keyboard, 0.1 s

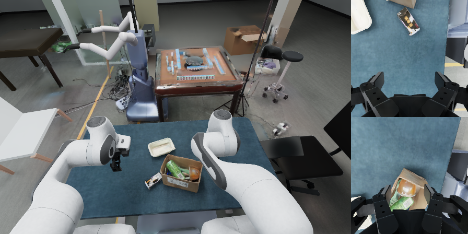R 160 792 454, -2 100 3, 19 4 -98, 55. L -308 772 414, 0 100 3, 4 3 -100, 85. Camera 1090, -2 73 68, 100 3 0

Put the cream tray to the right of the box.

R> a8 f8 w11 q4 x8
